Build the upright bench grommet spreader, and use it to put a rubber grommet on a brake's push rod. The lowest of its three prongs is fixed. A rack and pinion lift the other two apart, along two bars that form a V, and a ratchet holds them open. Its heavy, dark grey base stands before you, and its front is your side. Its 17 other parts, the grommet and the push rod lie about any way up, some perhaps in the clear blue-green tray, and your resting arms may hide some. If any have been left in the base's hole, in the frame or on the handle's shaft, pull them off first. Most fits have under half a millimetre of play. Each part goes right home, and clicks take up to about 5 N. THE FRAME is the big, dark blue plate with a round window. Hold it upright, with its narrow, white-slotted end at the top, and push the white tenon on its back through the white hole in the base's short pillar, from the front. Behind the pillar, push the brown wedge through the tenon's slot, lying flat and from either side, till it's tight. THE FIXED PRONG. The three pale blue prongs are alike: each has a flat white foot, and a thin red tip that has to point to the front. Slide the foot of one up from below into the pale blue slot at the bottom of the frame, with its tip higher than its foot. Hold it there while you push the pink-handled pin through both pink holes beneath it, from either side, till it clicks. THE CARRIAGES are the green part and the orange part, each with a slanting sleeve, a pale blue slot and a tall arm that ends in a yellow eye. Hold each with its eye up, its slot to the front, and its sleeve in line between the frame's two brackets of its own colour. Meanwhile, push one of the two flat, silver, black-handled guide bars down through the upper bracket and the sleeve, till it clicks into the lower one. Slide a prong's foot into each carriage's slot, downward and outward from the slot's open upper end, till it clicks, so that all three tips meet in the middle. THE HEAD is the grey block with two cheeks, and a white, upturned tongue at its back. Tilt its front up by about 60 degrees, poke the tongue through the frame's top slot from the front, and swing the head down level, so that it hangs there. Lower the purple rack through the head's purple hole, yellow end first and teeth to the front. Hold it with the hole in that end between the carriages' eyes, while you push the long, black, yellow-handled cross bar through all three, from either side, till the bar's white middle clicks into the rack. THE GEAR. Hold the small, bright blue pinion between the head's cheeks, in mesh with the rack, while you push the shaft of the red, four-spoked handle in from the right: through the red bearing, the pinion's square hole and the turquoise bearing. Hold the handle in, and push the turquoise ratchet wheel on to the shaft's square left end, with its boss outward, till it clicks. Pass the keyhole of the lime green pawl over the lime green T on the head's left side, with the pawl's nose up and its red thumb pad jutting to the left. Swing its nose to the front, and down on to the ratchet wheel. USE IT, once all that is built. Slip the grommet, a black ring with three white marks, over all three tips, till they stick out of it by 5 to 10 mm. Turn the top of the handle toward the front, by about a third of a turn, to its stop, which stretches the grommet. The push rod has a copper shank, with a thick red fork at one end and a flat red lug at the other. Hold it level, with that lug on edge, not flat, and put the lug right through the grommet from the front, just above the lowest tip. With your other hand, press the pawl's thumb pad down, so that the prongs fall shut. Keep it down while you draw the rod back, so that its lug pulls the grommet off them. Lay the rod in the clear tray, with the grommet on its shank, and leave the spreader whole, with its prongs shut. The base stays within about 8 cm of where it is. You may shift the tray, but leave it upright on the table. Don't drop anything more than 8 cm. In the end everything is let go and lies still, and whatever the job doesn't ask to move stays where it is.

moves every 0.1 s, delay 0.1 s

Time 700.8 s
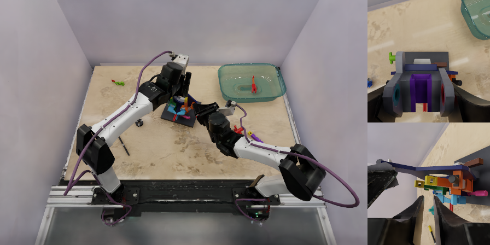C561 R515689376478518596543590493016 L497677393526553581595500469060

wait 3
L500500500501500499490
hold
L500500500502500499490
L501500501503500499490
